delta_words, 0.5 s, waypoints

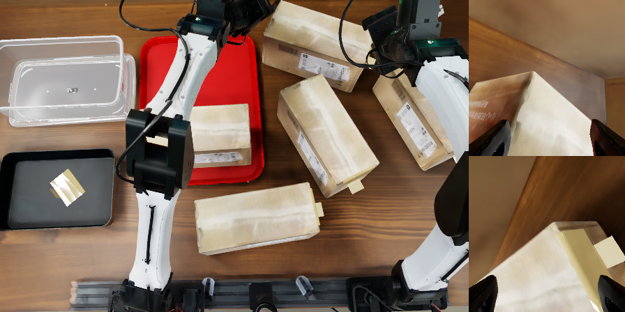R 290 736 501, -4 75 66, 46 60 -65, 72. L 55 733 581, 63 50 59, 62 -79 1, 57. Camera 920, -2 95 30, 100 2 0

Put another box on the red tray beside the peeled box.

R right 2 up 1 away 2 cw 1 close 1 L right 1 down 5 away 1 tipnear 1 ccw 1 close 1
